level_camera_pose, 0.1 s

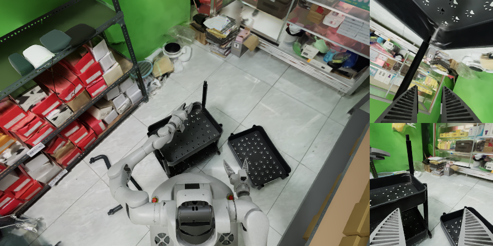R 274 1257 484, -1 38 93, 100 0 1, 119. L -10 1212 885, 40 28 87, -88 39 28, 46. Camera 1786, -2 85 52, 100 3 0
R568814371499538593600500501119 L498803471540528587412539528046

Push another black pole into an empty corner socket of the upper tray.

L483807463536519591422559518048
